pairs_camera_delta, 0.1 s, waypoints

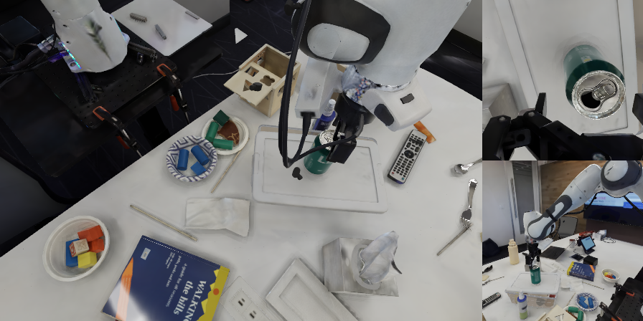R 197 -38 557, -1 46 89, 30 -85 44, 87. Camera 728, 1 -45 -89

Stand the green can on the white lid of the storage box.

position x=-3 y=-21 z=-37 rotation rx=+0.4 ry=-0.5 rz=-0.8 grip=+1
